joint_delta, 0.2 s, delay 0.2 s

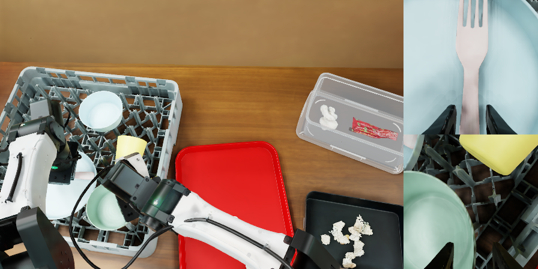R joints 61 123 105 -41 5 32, 273 216 145, 31 41 -86, 49 -84 -23, 32. L joints 21 107 83 -61 -14 -69, 335 406 124, 2 24 -97, 100 1 3, 26. Camera 65 38 891, 45 3 -89, 2 -100 -2

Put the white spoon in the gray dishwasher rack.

R438291346475524492501 L457438613335499465501
